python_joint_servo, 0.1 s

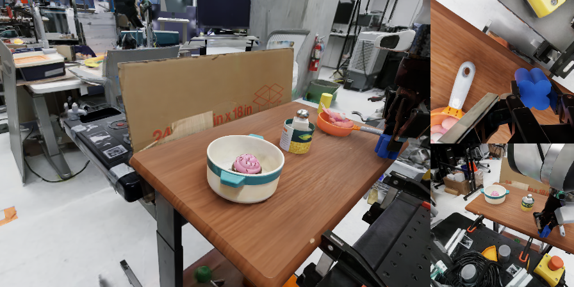R joints -19 10 -2 -151 -2 161 -59, 400 -149 43, 0 0 -100, -65 76 0, 36. Camera 268 428 264, 68 -55 -48, -60 -79 6
arm.servo_j([-0.333, 0.171, -0.027, -2.639, -0.028, 2.817, -1.033])
arm.gripper.move(0.036)

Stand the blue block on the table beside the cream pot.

arm.servo_j([-0.297, 0.049, 0.009, -2.650, -0.026, 2.697, -0.998])
arm.gripper.move(0.000)
